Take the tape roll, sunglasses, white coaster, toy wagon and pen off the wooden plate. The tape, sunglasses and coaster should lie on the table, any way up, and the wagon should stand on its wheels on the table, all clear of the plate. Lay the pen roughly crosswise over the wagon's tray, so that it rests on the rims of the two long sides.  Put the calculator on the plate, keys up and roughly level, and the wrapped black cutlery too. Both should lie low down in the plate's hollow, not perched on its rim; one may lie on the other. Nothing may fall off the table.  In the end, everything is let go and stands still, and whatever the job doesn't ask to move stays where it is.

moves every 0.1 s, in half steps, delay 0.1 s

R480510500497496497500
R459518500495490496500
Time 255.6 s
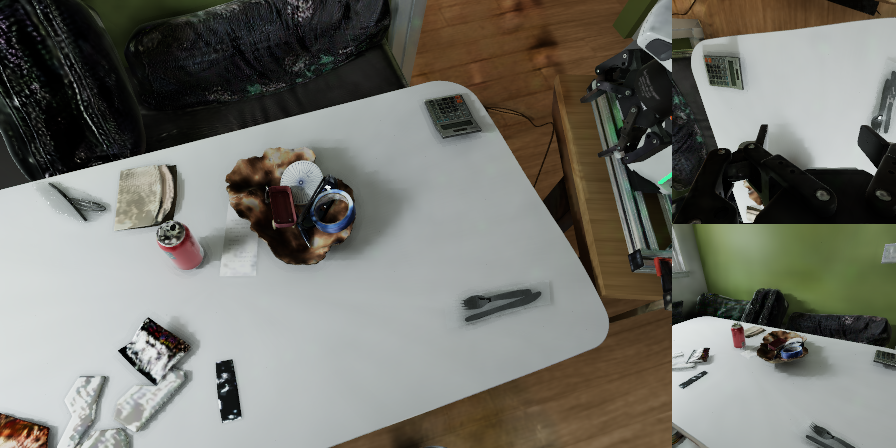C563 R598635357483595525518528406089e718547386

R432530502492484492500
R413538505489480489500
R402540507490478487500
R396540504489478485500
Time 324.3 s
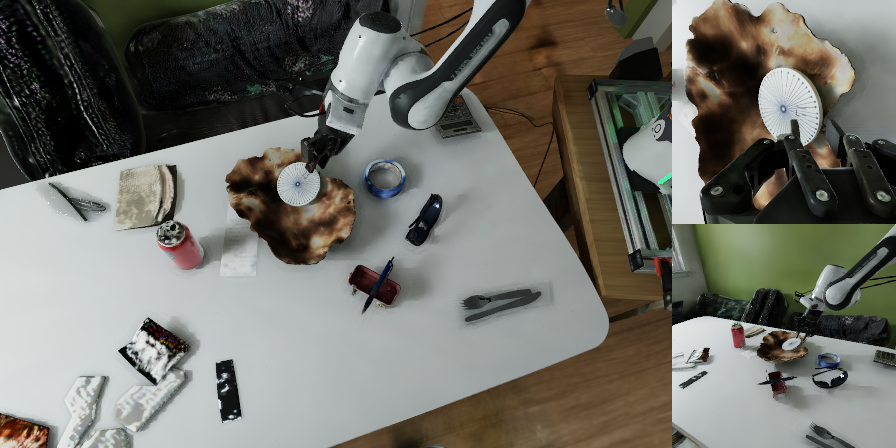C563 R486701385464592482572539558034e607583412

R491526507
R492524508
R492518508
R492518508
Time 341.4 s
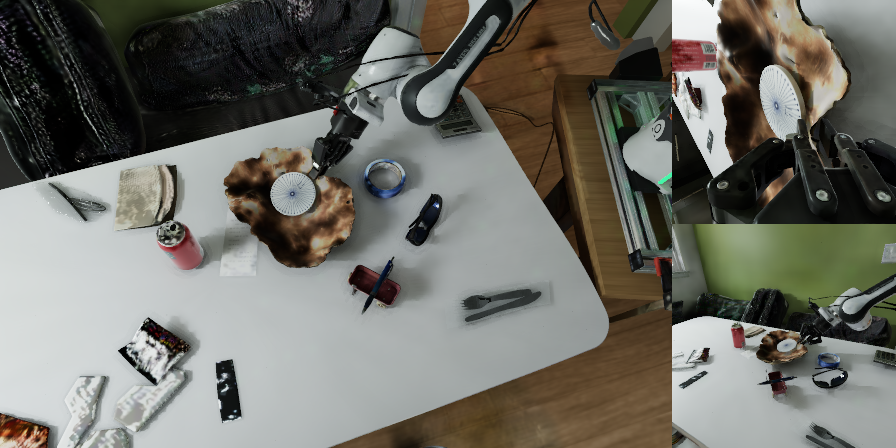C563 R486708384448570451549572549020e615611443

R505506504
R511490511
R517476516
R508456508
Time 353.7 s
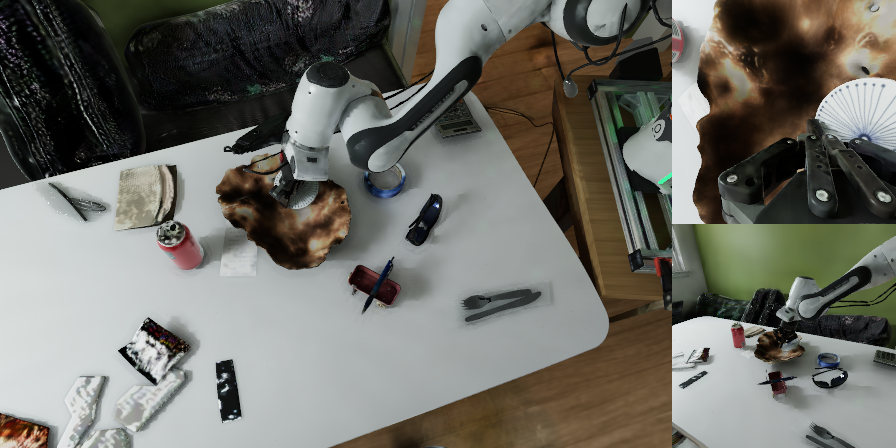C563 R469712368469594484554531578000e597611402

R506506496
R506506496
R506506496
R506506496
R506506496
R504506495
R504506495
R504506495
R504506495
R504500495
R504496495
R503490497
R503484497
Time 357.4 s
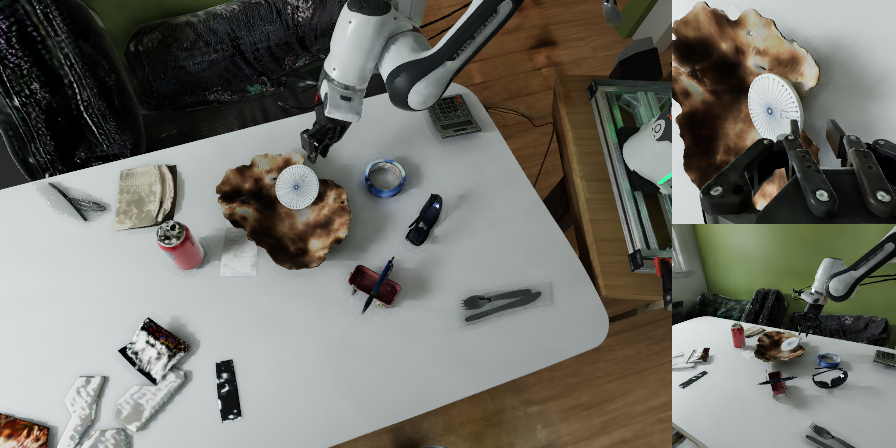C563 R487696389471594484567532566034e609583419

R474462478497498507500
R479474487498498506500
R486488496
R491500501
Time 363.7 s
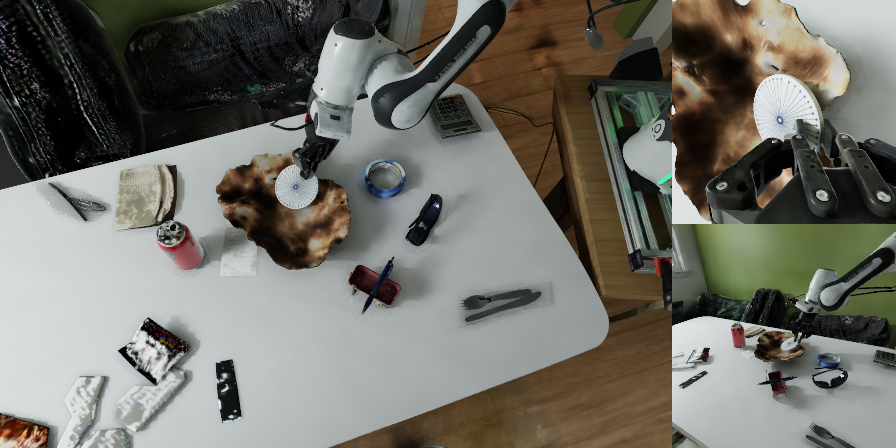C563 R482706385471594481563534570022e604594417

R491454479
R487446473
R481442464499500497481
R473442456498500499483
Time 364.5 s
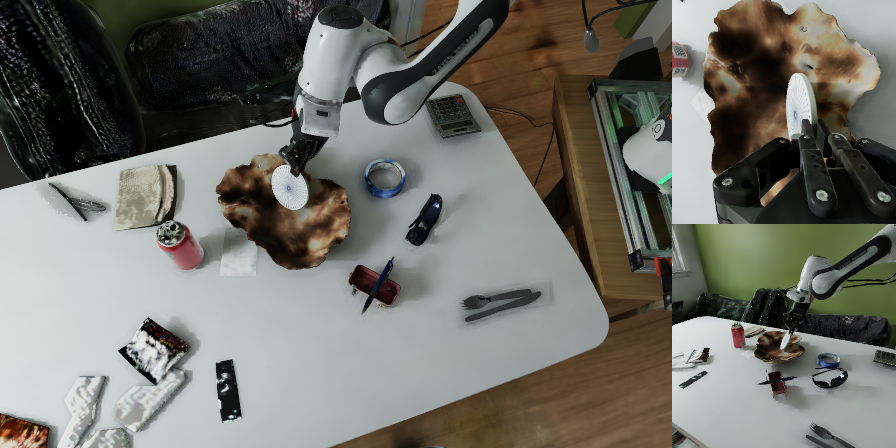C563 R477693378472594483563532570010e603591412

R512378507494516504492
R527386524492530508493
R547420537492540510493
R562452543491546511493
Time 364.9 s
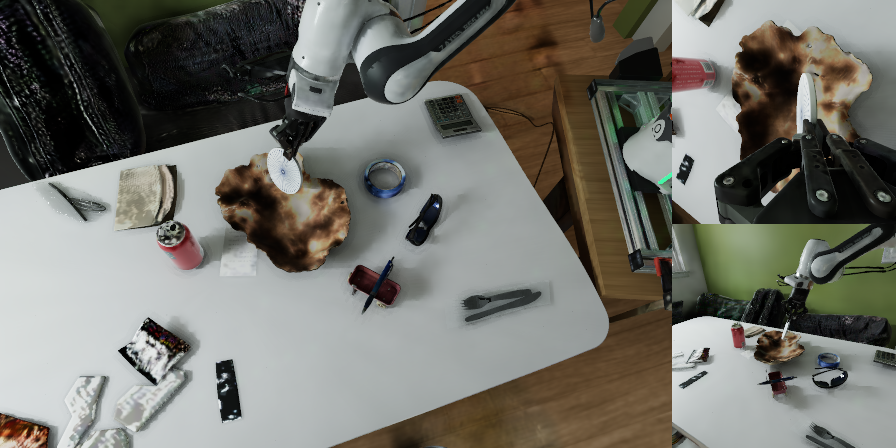C563 R475679379469594484569534564008e606584411

R569476546491550511493
R573488548493552512493
R573488548492552514493
R572482550494552515493
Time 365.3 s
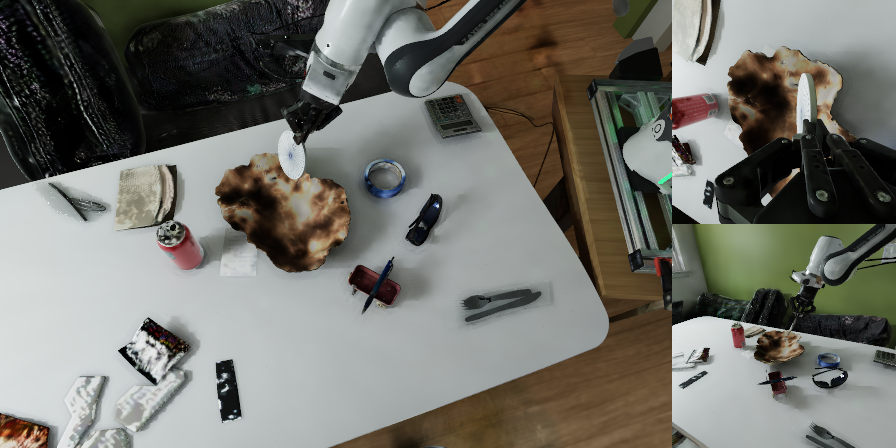C563 R480677387461592490581539544008e612575412

R571478549494552515493
R569476548496552516493
R568474546496550516493
R568476544495550517493
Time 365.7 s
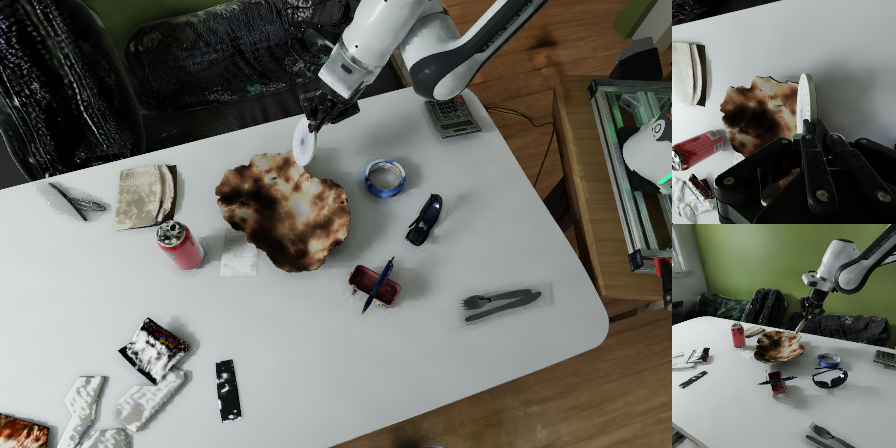C563 R486678394456590497587543523008e615568409

R567476543495550517493
R567478541493550517493
R566478539493550517493
R566478539491550516493
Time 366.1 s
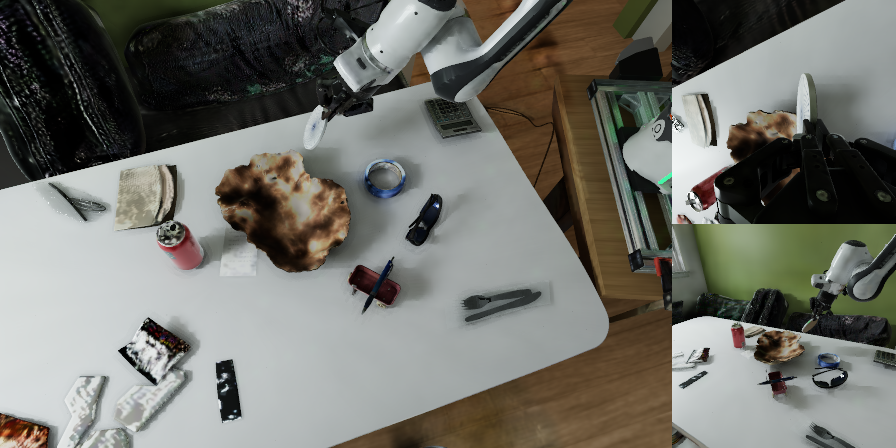C563 R493679403451587510587549499008e618562401

R566486539490550518493
R566496539489548517493
R561524530490538513493
R556550521489526511493
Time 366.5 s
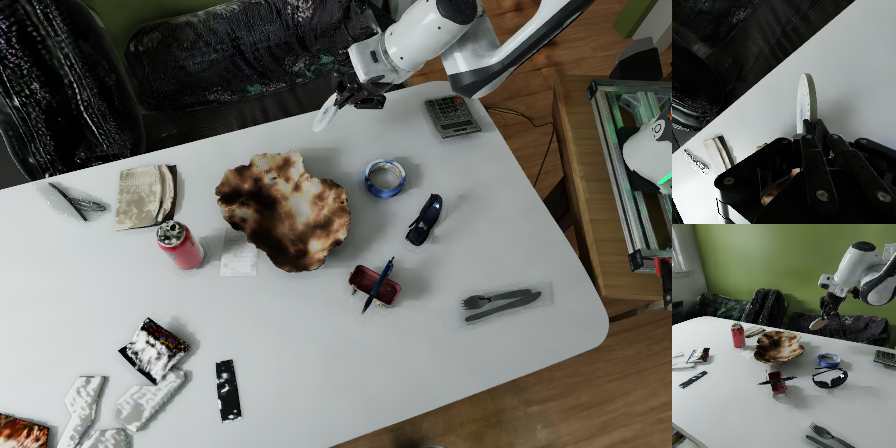C563 R501679413450583524579555473008e620560389

R541556511491514507493
R529576503493506506493
R519586501494500504493
R512568496494498504493
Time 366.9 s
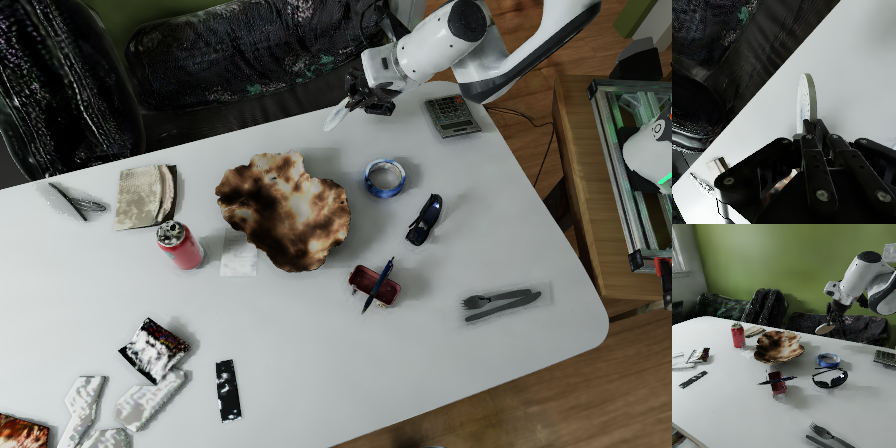C563 R506687416450582527575557465008e618562382

R509566493494498504493
R504560491496498505493
R509552484495498507493
R516550478495498507493
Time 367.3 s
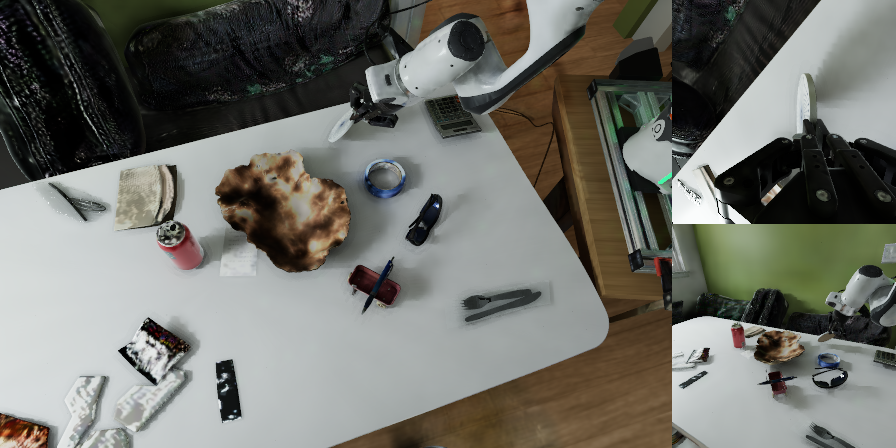C563 R509697416451583527575556465008e613569378

R523550477496498505493
R533556477
R542566478
R544576477
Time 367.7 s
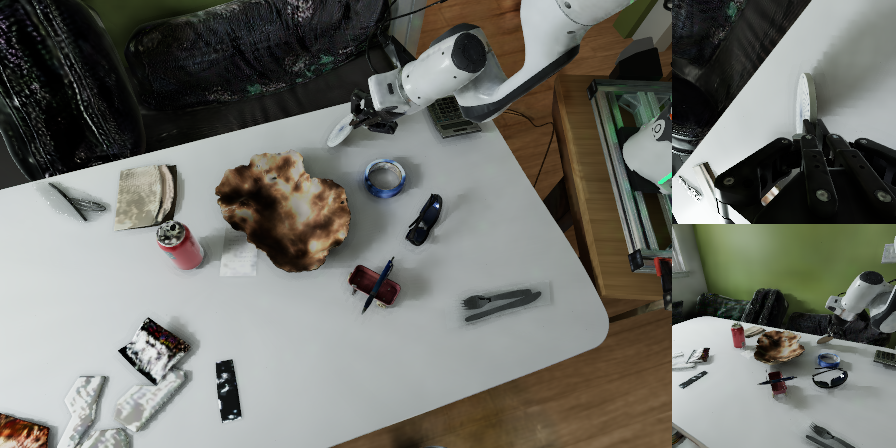C563 R509699415448581527573559466008e611573373

R546576478494500498493
R545580482495500496492
R543580485495500496491
R542578492495502496491
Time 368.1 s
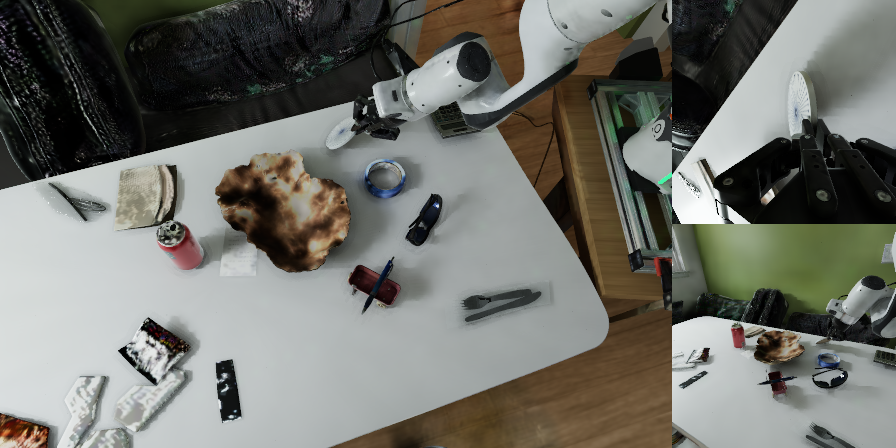C563 R510702413447580526573560466010e611576369

R539570495495502496490
R538566497496502494490
R538564498496502494490
R536562498495502496490
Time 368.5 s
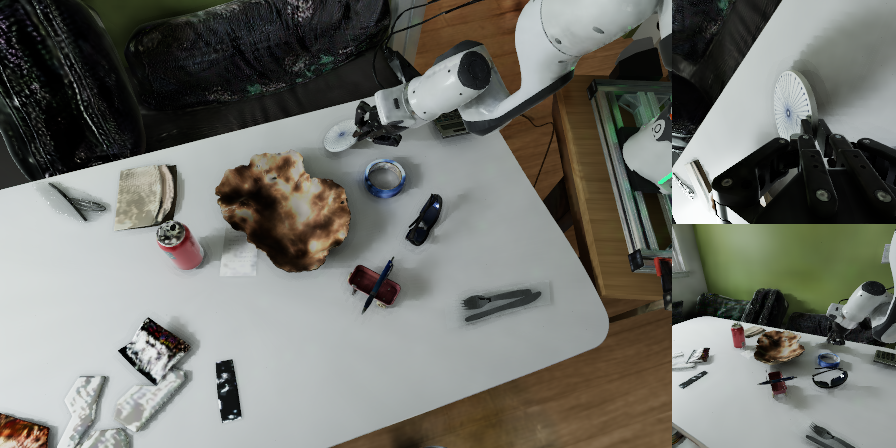C563 R511706412447581526573559466012e609579367

R535560499495502496490
R533556499
R530550500
R529544499
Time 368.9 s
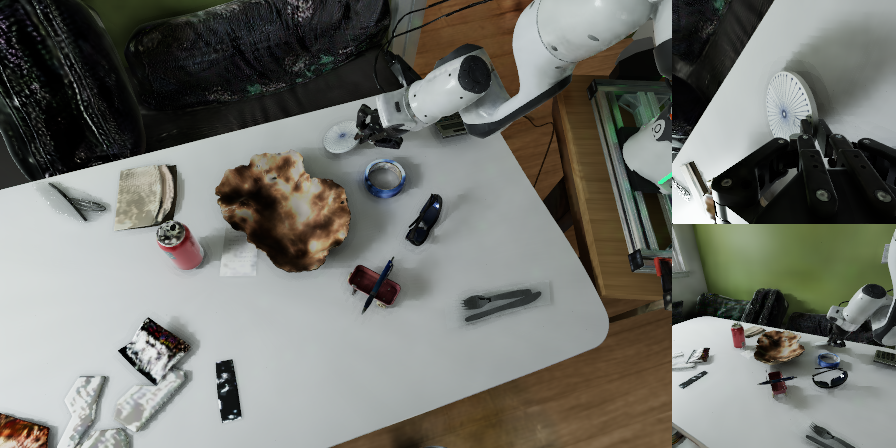C563 R512708412447581526573559466013e609580367

R527542498
R526540500
R524538499
R524534499497502497514
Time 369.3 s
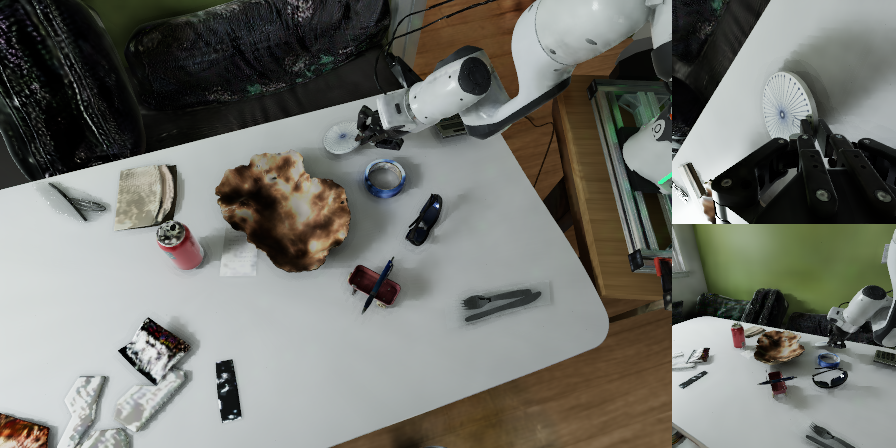C563 R513710412447581526573559466013e608581366

R520530498497502497513
R519526497496502498513
R510512496496500500505
R499492497
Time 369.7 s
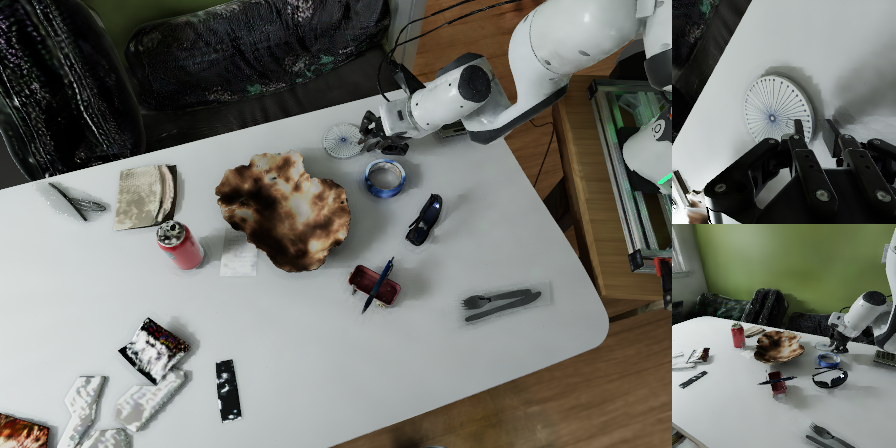C563 R516715412449582526574557465026e607584366

R499492497
R499492497
R500492496
R500492496
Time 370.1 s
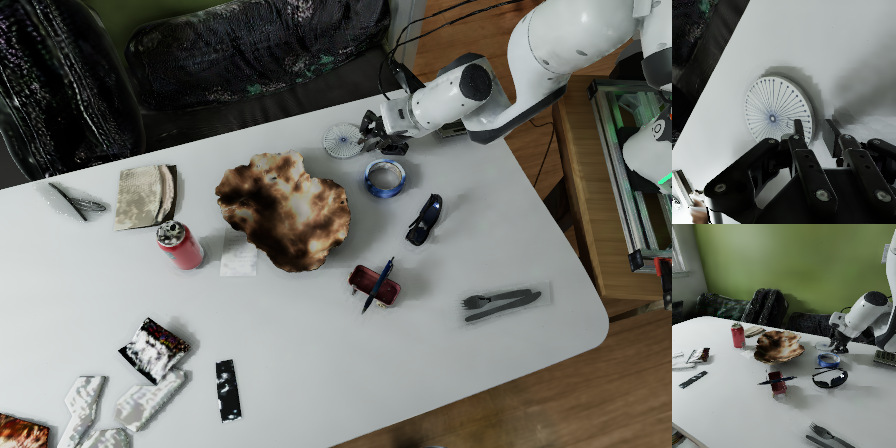C563 R516715412448582525574557464027e607584366

R500492496
R500492496
R501492498
R502492501
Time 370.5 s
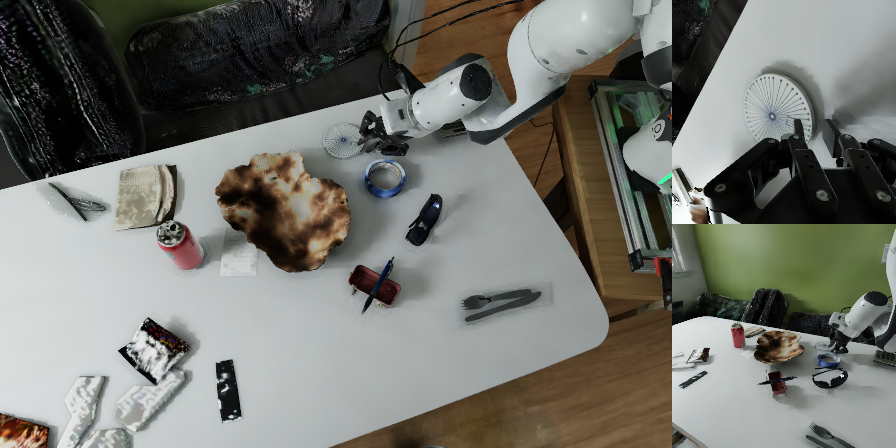C563 R515715411448582524574557464027e607584367

R501492503
R501494503
R501496503
hold
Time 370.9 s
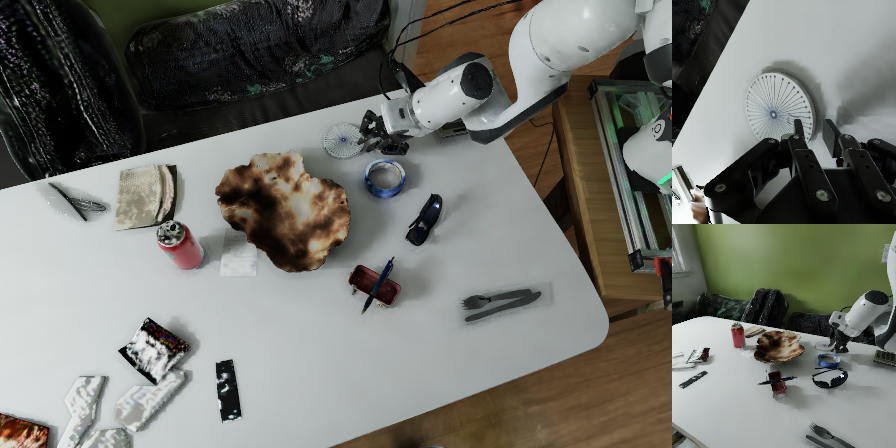C563 R515714411448582524574557465027e607583367

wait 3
R510496496
R524492490
R532464485
R538434481
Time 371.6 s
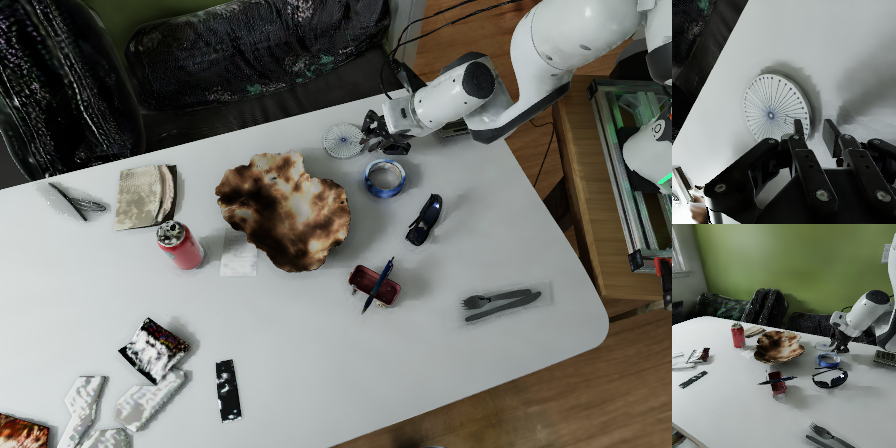C563 R517714411449582524574557464027e608581367

R527406477504494495500
R520392474506486492500
R502412475510476482500
R485432479510468476500
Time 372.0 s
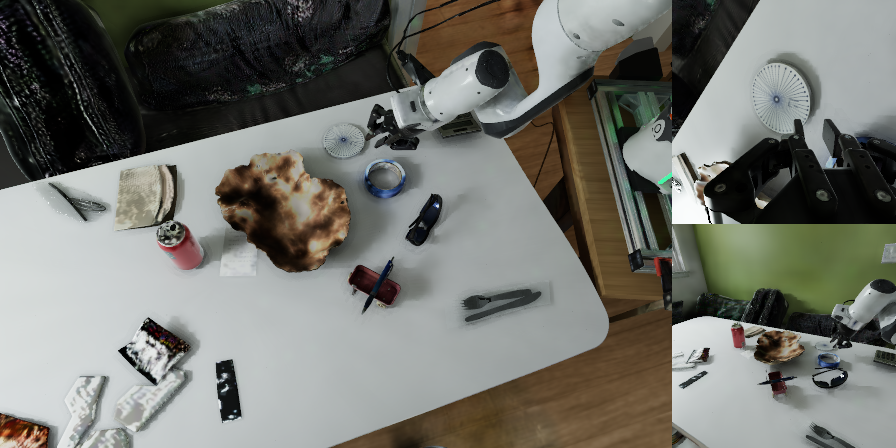C563 R520703407449583523577556469027e613572368

R469456481511462474500
R452466486513460475500
R438472492510456480500
R436484488509454484500
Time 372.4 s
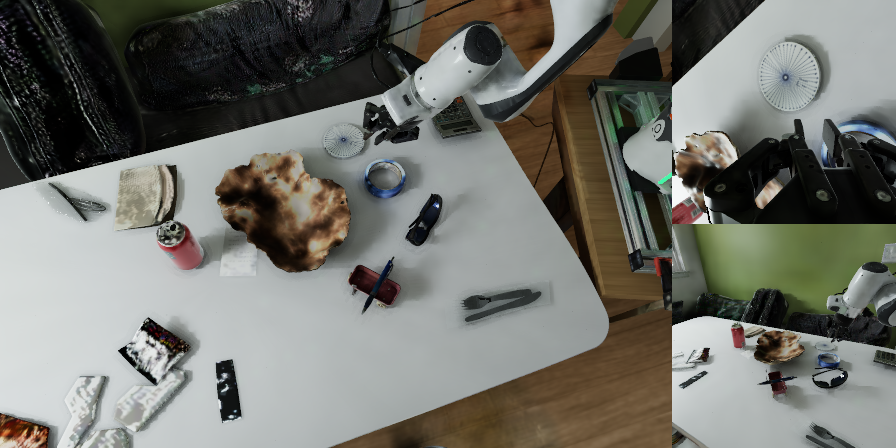C563 R517696403456588518588546487027e619561384

R439498485503452493500
R442510484499452497500
R446520484494454504500
R446530484489456506500
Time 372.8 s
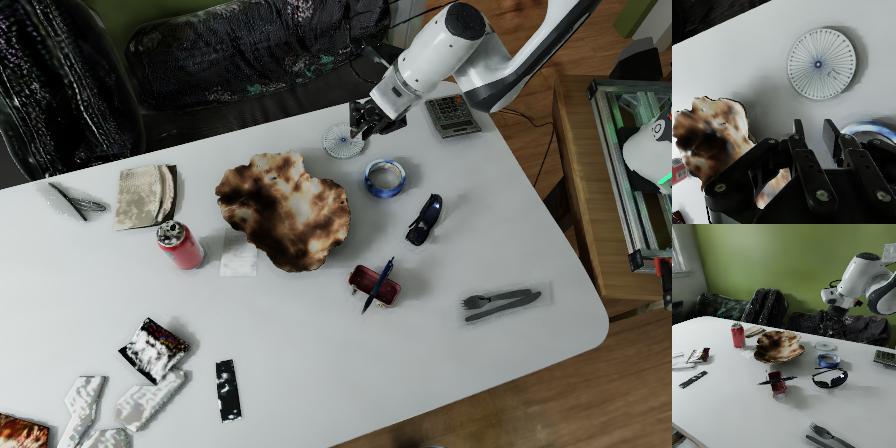C563 R510691400456589508589543513027e620560399

R446534484485458511500
R442534482479458513500
R439532481476458516500
R437530480475458518500
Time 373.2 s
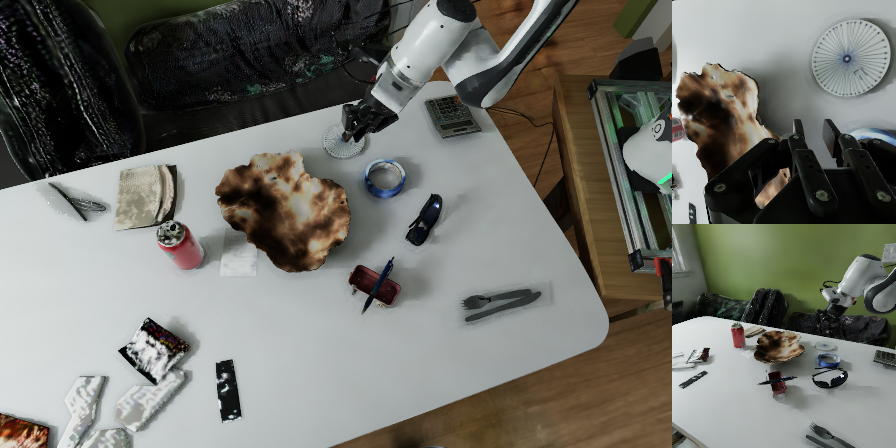C563 R506691398453588494582546533027e620565414

R435528479475460518500
R437530480475460518500
R437530480474460515500
R437530480474460515500
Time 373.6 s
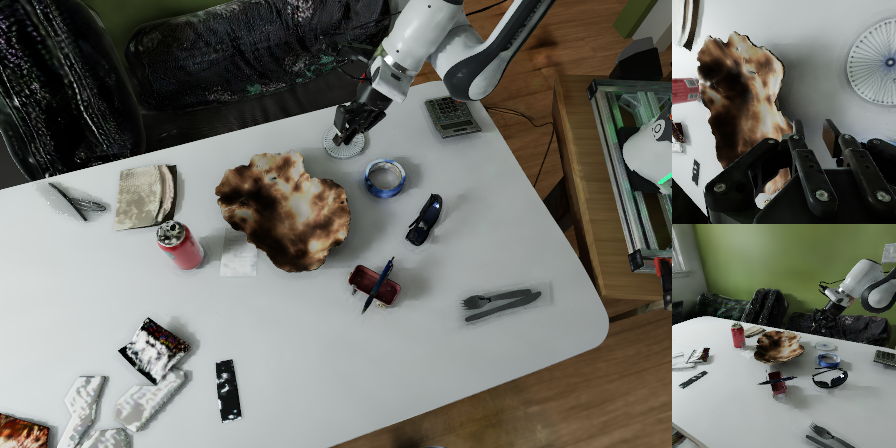C563 R500690395450583475568555548027e622577432

R432534480474462515500
R431540478474462515500
R437556476476474510500
R444568474481486505500
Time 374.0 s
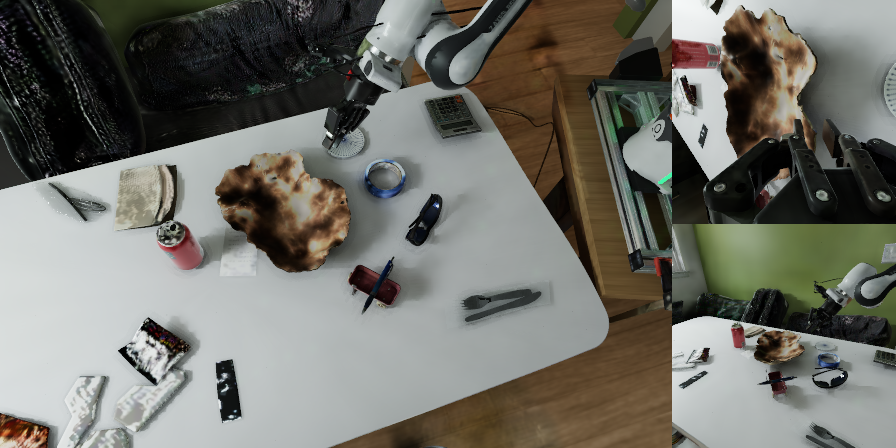C563 R494690392452577458550563559027e624593447

R454574474484496502500
R464568476488500497500
R471564481491502496500
R476558485494504493500
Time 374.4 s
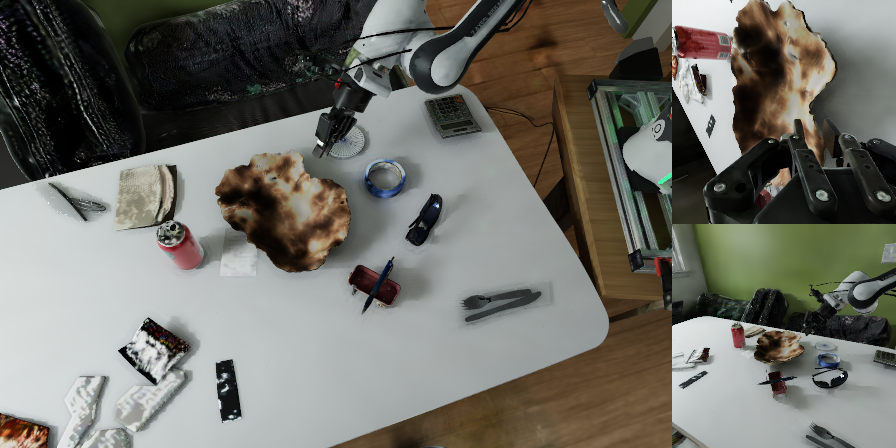C563 R489694389452572451544569558027e622606449

R479558489494506493500
R480558490495506491500
R482560490495506491500
R484562491497506492500
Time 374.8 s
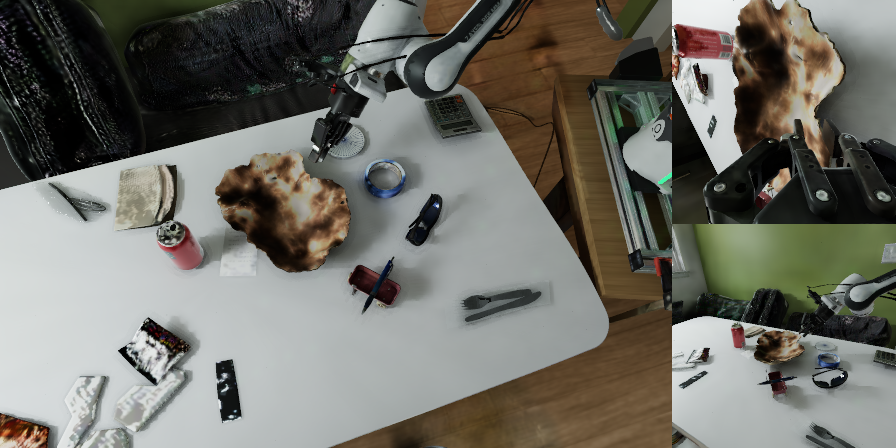C563 R487695387452572450543569558027e620609448

R487560495497506492500
R491558496497506492500
R492554499497506492500
R495554502497506492500
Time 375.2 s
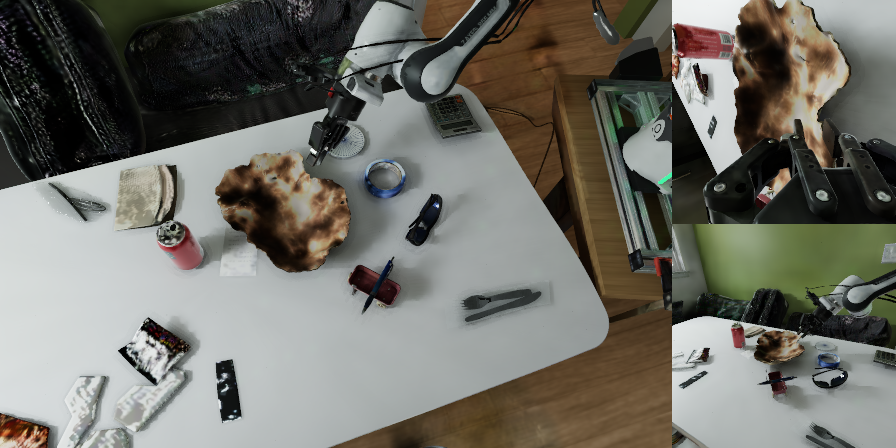C563 R486697386452571449543570558027e619610447

R496552500497506492500
R496550500497506492500
R496546500497506492500
R496534500499506493500
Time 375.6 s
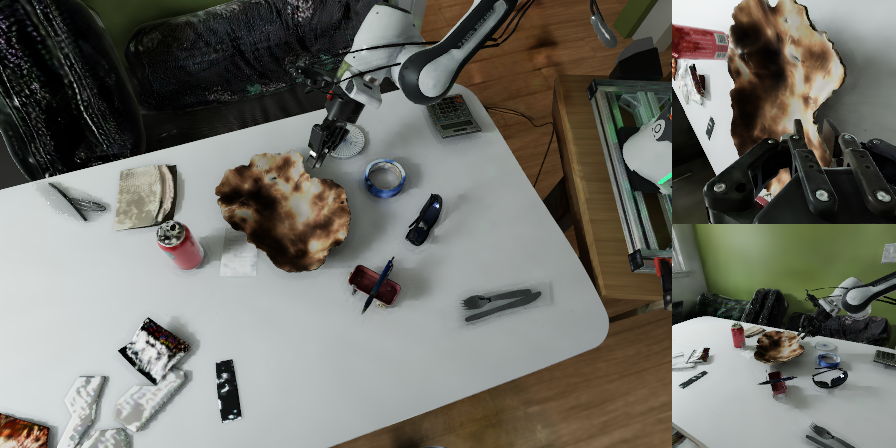C563 R485700386453572449544570557027e619613447

R497518501500504496500
R497504501
R499494502
R503494503
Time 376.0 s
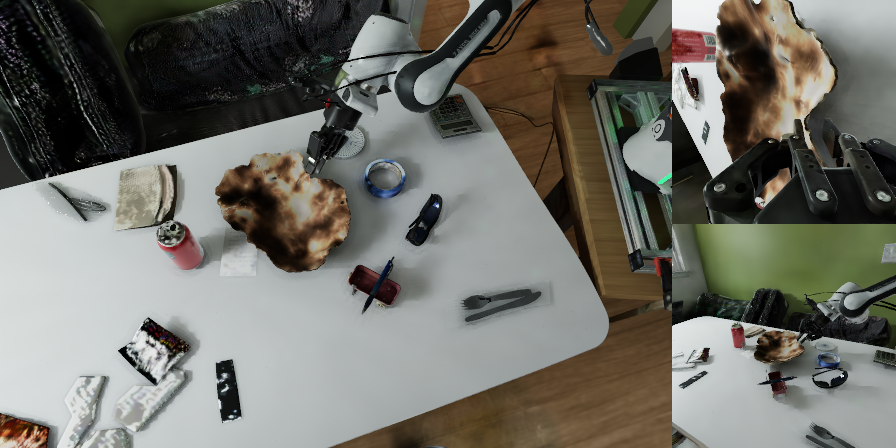C563 R485704385453572449546569555027e617616445

R506494502
R506494502
R506494502
R506494502
R506494500
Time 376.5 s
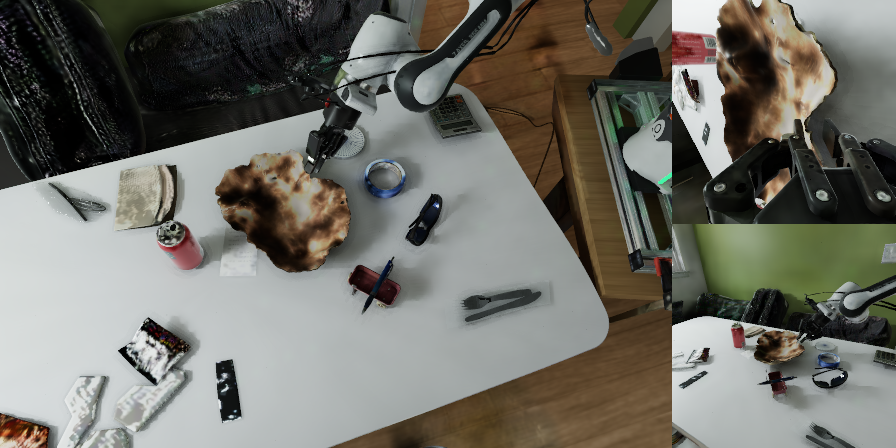C563 R484704386453572449547569555027e617615445

R506496500
R507498499
R507500499
R508500497
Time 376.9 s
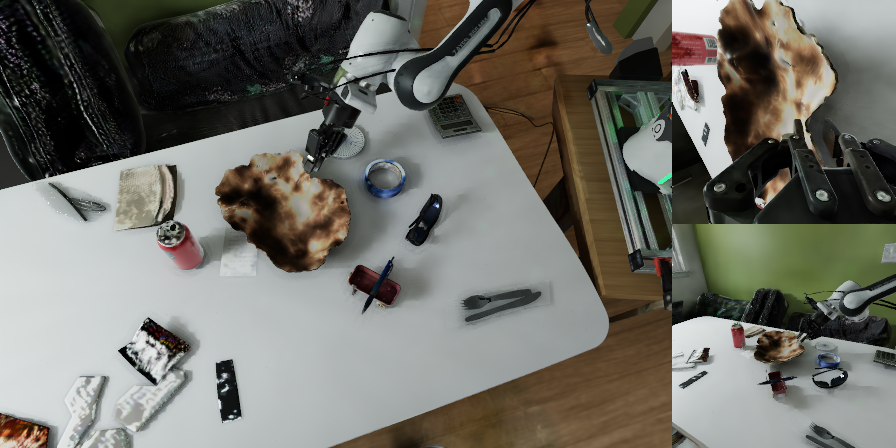C563 R484703386453573450547569556027e617615445

R505502498
R504500500
hold
hold
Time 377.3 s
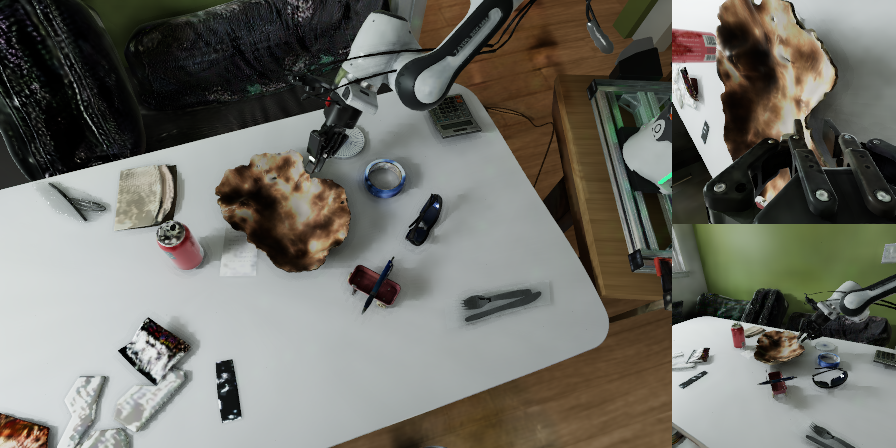C563 R485703386454573449547569556027e618615446

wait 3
R494506493
R491514490
R489518485
R485522483499502502500
R481522483
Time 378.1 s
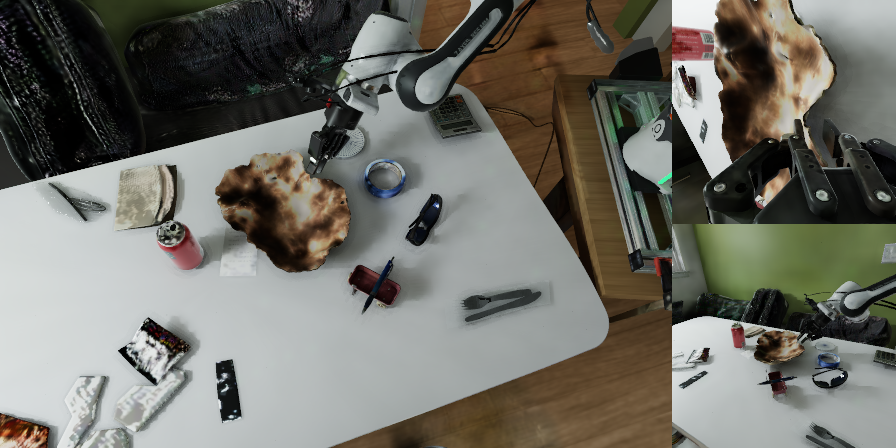C563 R486704385454573449547568556027e618614446

R476520485
R473520487498504506500
R469520487498504506500
R470518489496504505500
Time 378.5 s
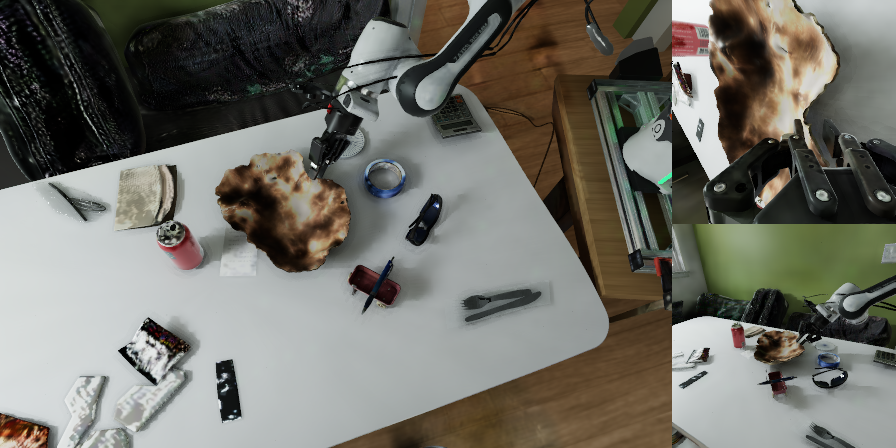C563 R486706383455574449547568557027e616615444

R471516492496504505500
R474514495496504505500e485520483
R476514496496504505500e487518484
R476512496496504505500
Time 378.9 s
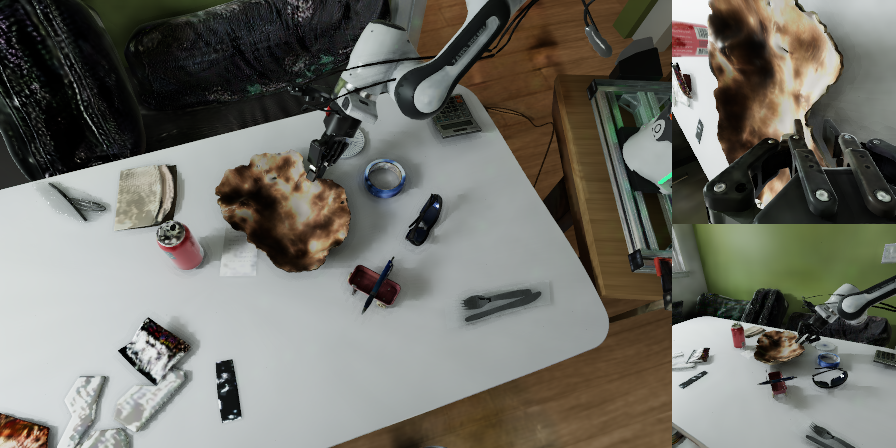C563 R485707382455574449548568556027e615615443

R476510496498502506500
R480508496
R484506496498500504473
R492506499498500504473
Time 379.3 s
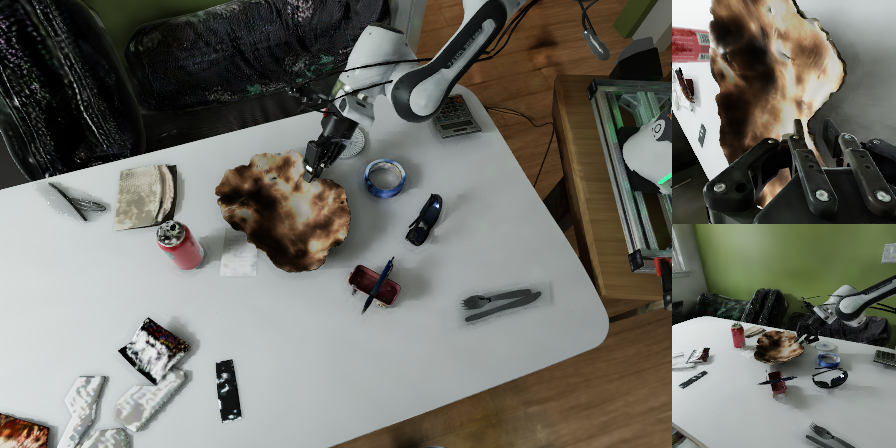C563 R483708382453573450547569555025e614616442

R497504501499500502477
R500502500499500502486
R499498502498502499489
R501496503498502499489
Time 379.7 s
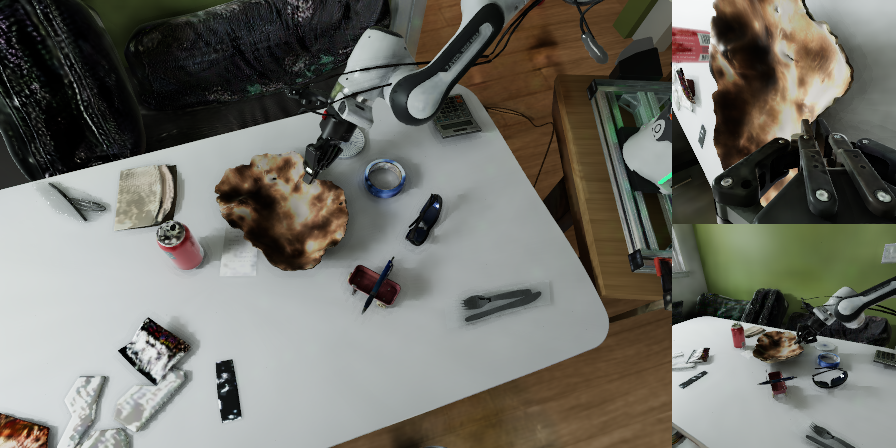C563 R482709382452572449546570555012e614617441

R501496503498502499489
hold
hold
hold
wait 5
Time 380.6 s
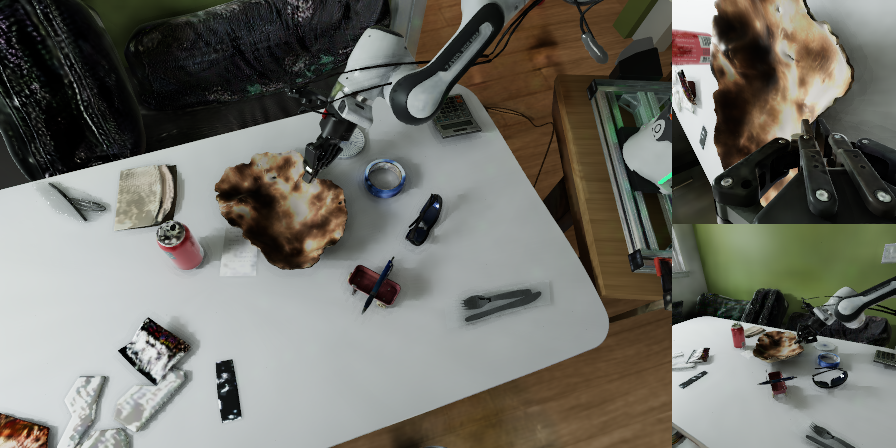C563 R482708382452572449546570555012e614618441

R503498497
R503500497
R503500497
R503500497
R503500497
R503500497
R503500497
R503500497
R503500497
R510500498
R515500500500502500490
R521500502
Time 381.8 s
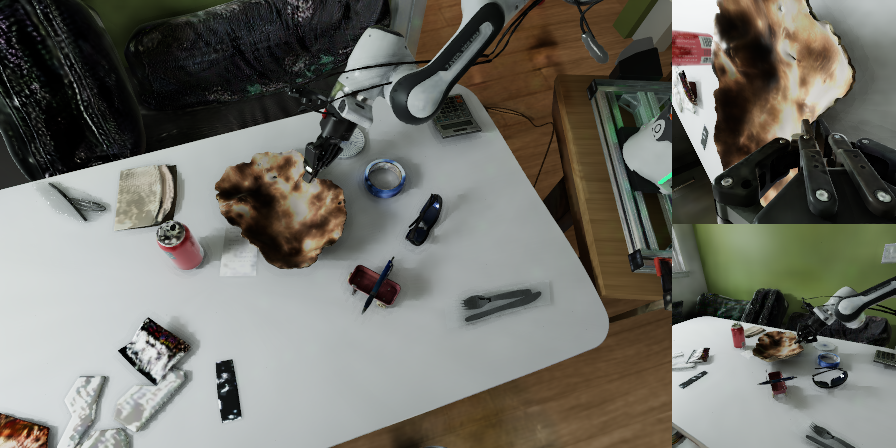C563 R482708382452571449547570554011e614617442

R524500504503504499490
R520500504
R520500504
R523498507506502500490
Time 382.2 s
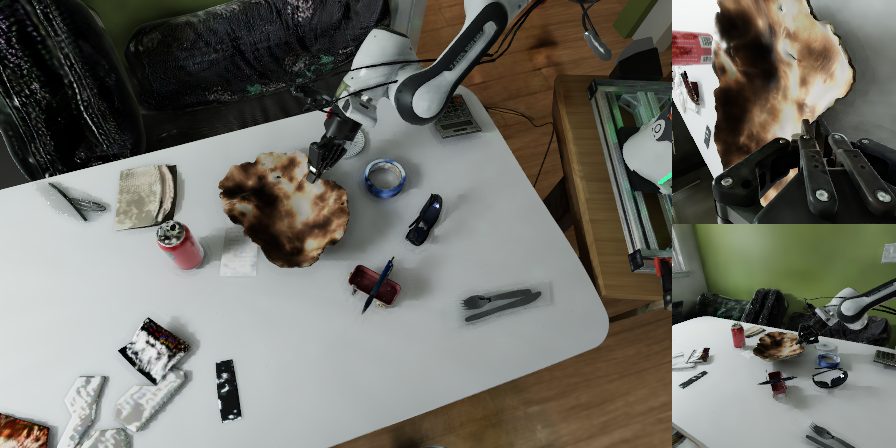C563 R484708382451570448548571551011e615617443

R520498509506502500490
R522498509509504499490
R524496510509504499490
R521496511509502499490
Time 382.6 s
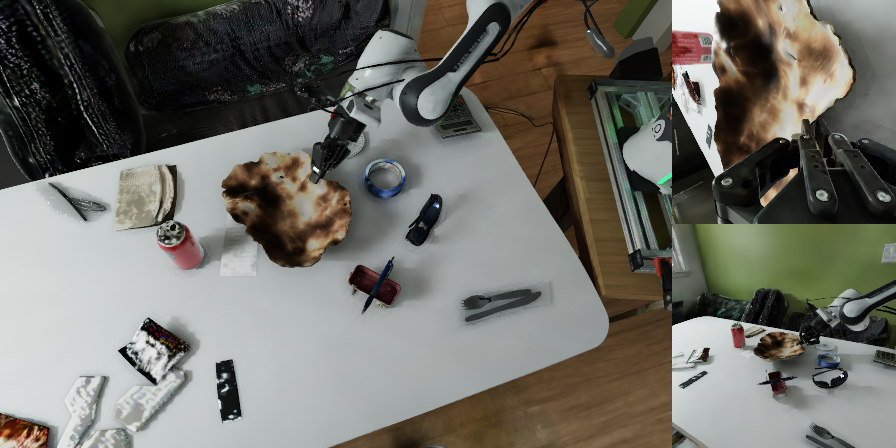C563 R486708382450569448549572549011e616617444

R517496511509500499490
R512496512509500499490
R511496511509500499490
R509496510509500499490
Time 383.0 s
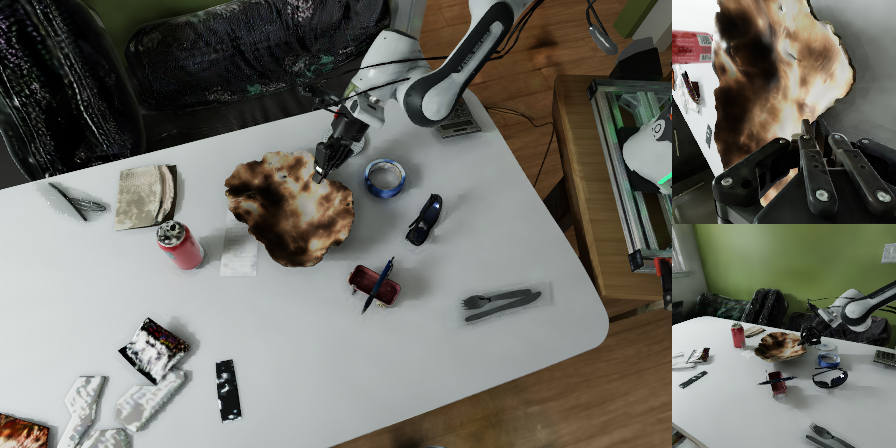C563 R488708382450570449549572549011e617616445

R507496509509500499490
R505498509509500499490
R501498507506500500490
R498498504
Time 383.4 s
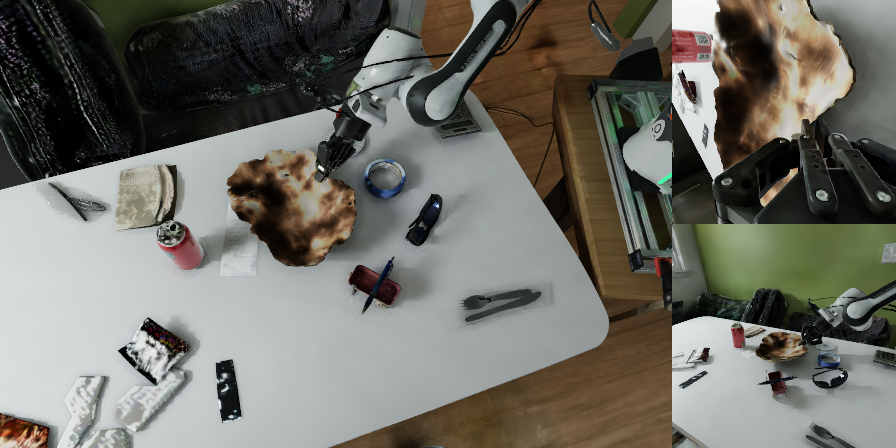C563 R489708383450571451549570551011e617613445

R496500500
R494500498
R494502498
R494502498
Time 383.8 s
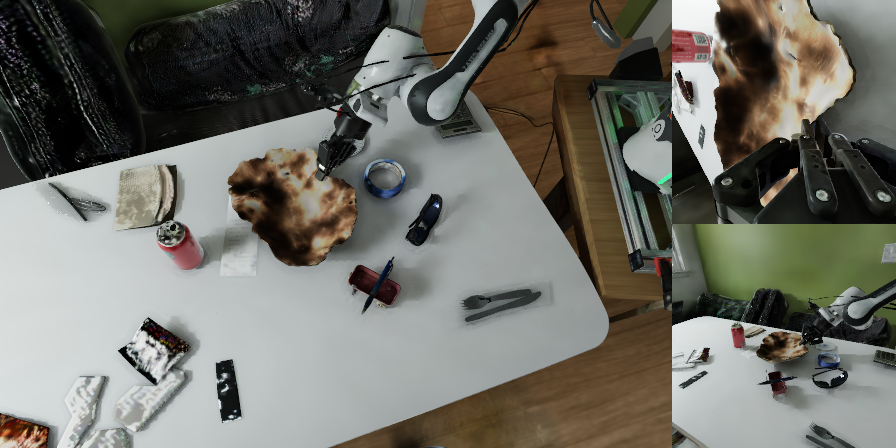C563 R489708383450572452549569552011e617611444

R494502498
R494502498
R494500498
R494500498
R496500498
R496500498500500500515
R494500498500500500515
R496500498500500500515
R498504499500500500506
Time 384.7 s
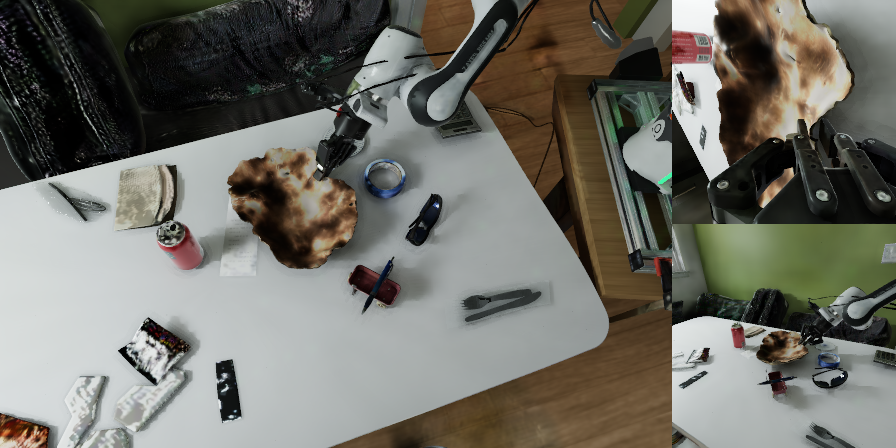C563 R489707383450572452549570552023e617611444

R500504500
R501506503
R501506503
R504506502
R504506502
R504506502
R502504501
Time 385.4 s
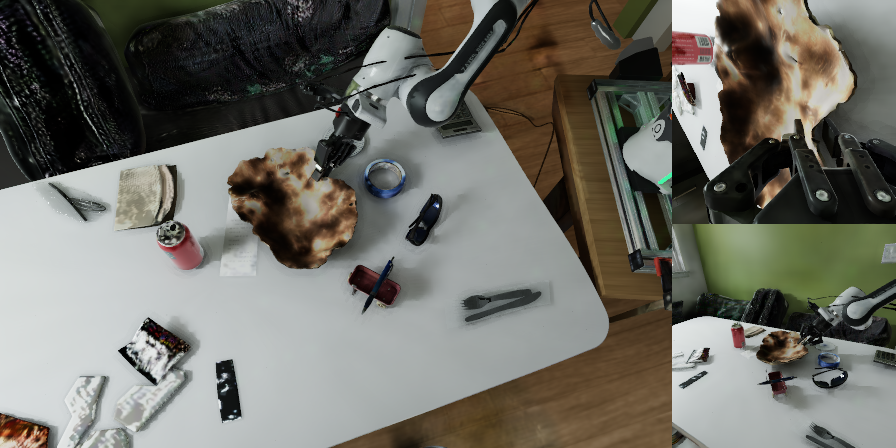C563 R488708383449572452549570552026e616612444

hold
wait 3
R510488508
R515478515
R526466522
